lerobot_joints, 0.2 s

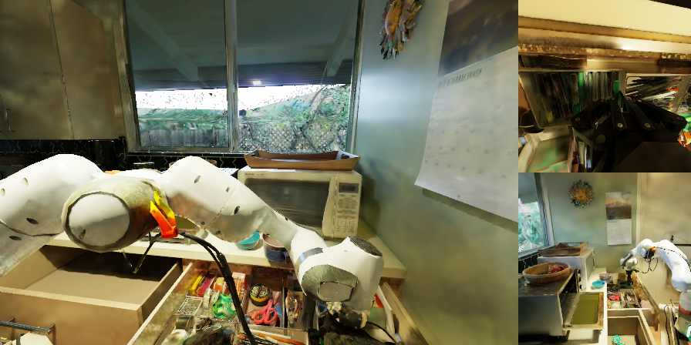R joints -48 55 -4 -74 10 120 -79, 452 -540 121, -5 15 -99, -37 91 16, 12. Camera 25 -580 689, 86 48 -19, 49 -87 0
{"j1.pos": -47.8, "j2.pos": 54.7, "j3.pos": -4.3, "j4.pos": -73.7, "j5.pos": 9.9, "j6.pos": 120.0, "j7.pos": -78.8, "grip.pos": 13}

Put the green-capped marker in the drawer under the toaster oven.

{"j1.pos": -47.6, "j2.pos": 54.0, "j3.pos": -5.0, "j4.pos": -73.4, "j5.pos": 9.3, "j6.pos": 117.7, "j7.pos": -78.0, "grip.pos": 0}
